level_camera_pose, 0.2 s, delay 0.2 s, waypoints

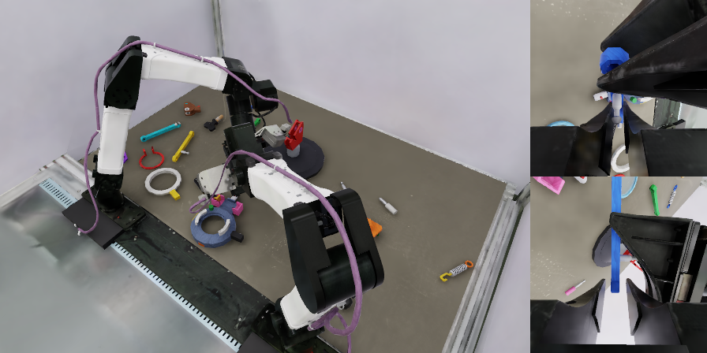R -15 615 603, -10 72 69, -31 -68 66, 27. L -66 654 627, 19 76 -62, -52 -46 -72, 11. Camera 776, 0 73 68, 100 1 0
R496654401490572569469432566027 L484663407519576438448454428011

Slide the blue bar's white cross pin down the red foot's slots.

R498649396490572569469432566028 L484663407519576437448454428000
